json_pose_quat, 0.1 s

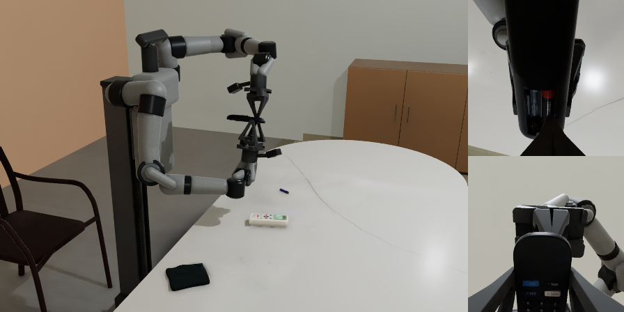R 400 -36 323, 5 25 97, 12 96 -26, 42. L 404 -21 350, 6 -28 -96, 8 96 -27, 0. Camera 918 -1652 822, -32 88 -34, 94 34 0
{"right": {"position": [0.400, -0.036, 0.323], "rotation": [0.989, -0.130, 0.017, -0.062], "gripper": 0.042}, "left": {"position": [0.404, -0.021, 0.350], "rotation": [0.034, 0.038, 0.989, -0.138], "gripper": 0.000}}

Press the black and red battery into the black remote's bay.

{"right": {"position": [0.399, -0.036, 0.326], "rotation": [0.990, -0.129, 0.010, -0.062], "gripper": 0.028}, "left": {"position": [0.400, -0.022, 0.345], "rotation": [0.022, 0.045, 0.990, -0.135]}}
